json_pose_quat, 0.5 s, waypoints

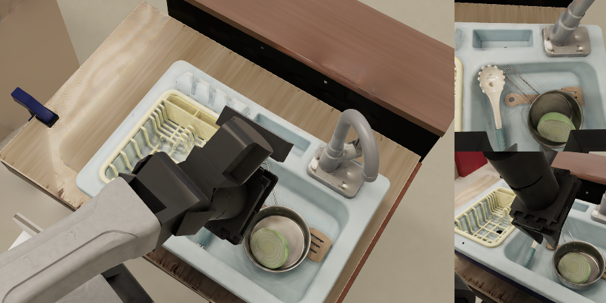R 192 -65 109, 48 -14 -87, -7 -99 12, 28. Camera -19 -192 867, 35 23 -91, 55 -83 0
{"arm": {"position": [0.192, -0.065, 0.109], "rotation": [0.066, 0.966, -0.018, 0.251], "gripper": 0.028}}

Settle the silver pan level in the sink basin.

{"arm": {"position": [0.225, -0.075, 0.065], "rotation": [0.080, 0.967, -0.058, 0.235], "gripper": 0.027}}
